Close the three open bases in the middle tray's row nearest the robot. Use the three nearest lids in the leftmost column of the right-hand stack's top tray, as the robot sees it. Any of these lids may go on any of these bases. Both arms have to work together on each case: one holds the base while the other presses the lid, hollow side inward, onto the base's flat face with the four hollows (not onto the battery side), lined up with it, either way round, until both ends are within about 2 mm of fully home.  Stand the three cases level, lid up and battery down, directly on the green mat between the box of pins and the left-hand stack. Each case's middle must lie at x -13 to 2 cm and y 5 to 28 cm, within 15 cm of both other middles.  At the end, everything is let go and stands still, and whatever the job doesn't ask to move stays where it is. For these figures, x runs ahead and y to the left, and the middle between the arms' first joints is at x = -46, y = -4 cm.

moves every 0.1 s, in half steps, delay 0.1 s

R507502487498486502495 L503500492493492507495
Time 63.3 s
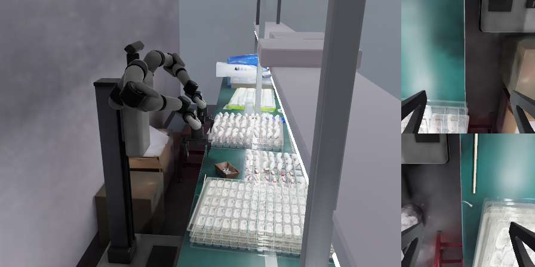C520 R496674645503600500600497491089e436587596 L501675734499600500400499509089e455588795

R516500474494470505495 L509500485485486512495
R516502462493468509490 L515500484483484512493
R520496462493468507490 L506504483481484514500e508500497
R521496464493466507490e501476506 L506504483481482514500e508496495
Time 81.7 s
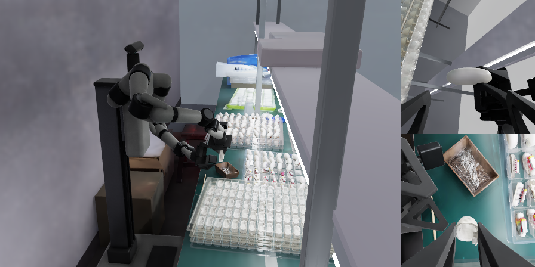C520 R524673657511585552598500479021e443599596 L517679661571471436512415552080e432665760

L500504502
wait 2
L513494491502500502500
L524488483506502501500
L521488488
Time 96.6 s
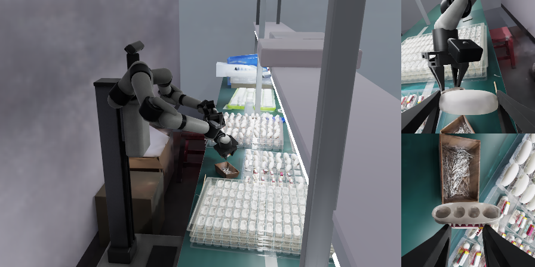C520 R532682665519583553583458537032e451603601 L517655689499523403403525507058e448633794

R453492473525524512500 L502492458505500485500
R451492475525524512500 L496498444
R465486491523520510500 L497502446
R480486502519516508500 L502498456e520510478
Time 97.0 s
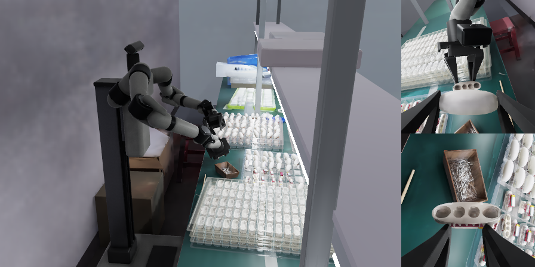C520 R524680659523574563590460514032e443600596 L516655681500527404406532509058e451635790

R489482511517514506500 L502500464e521502484
R491490511511508505500 L506498477
R493494509509508505500 L506498481
R497492510509510505500 L502502482
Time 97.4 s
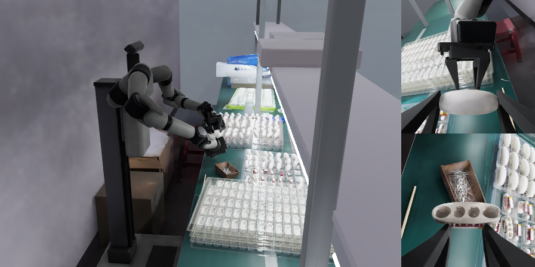C520 R522677661526568568592462503032e440598595 L516655674500527404406533509058e454637787

R495490513509508505500 L500502482
R497492510506506503500 L503498486
R497494508506506503500 L505498487
R497496508506504503500 L503500488
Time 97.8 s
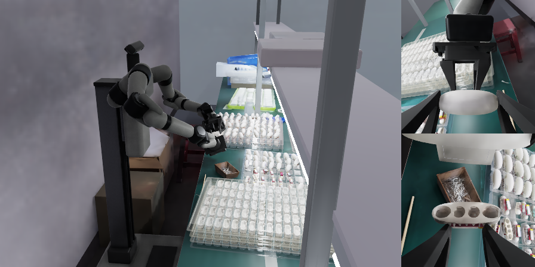C520 R522674663529565571593464495032e439598595 L515656671500527404406533509058e455639785

R497496508506504503500 L503500488e512494495
R497494510506506503500 L503500488e512492497
R497496508504504504500 L505496491
R494500505 L504494496
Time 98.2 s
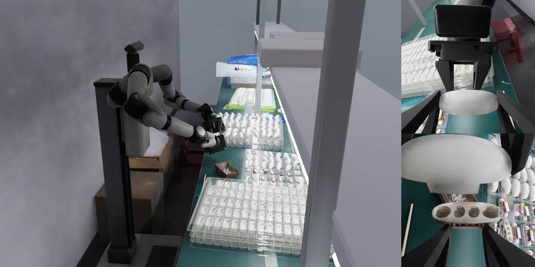C520 R523673665530562572593465492032e439598595 L515657670500527404406533509058e456638785

R496504500 L502498496
R496502500
R496502500
R496502500 L502496498
R496502500
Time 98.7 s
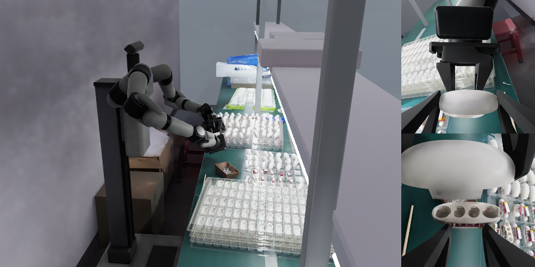C520 R522673665530562572593465491032e439598595 L516657669500527404406533509058e456638784

hold
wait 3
L502510496
L505520493500502500500
L504516496
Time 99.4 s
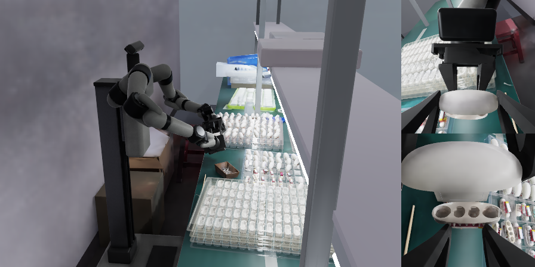C520 R522673665530562572594466491032e439598595 L516657669501526404406533508058e457639784

L502514496
L499514494
L499518494
L498510496
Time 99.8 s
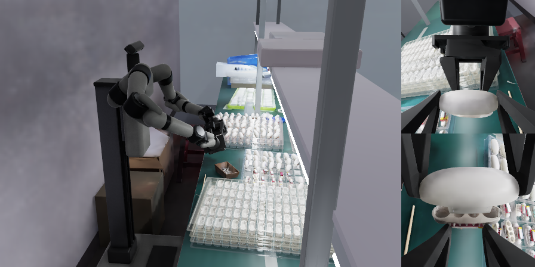C520 R522673665530562572594466491032e439598595 L518660668502526404406534507058e457640782

L496510496
L496512498
L498516498500504502500
L498514496
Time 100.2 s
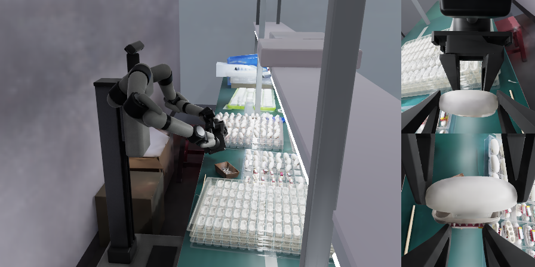C520 R522673665530562572594466491032e439598595 L519661667502526404406534508058e457641781

L498514496
L494508499
L494506501
L494506501
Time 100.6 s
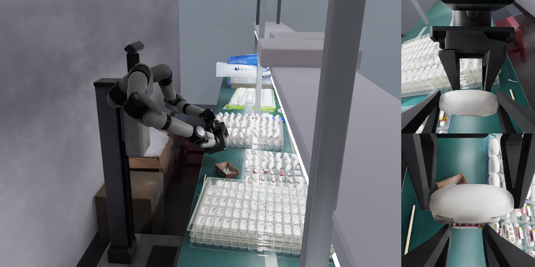C520 R522673665530562572594466491032e439598595 L519663667501526403406533508058e458642780

L494506501
L494506501
L494504501
L496504500
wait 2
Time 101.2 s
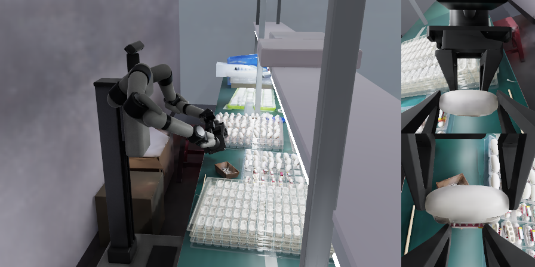C520 R522673665530562572594466491032e439598595 L518663667500526403406533509058e457642780

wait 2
L500504500
L498506500
L498508500498502500500
L498506498
L500508498
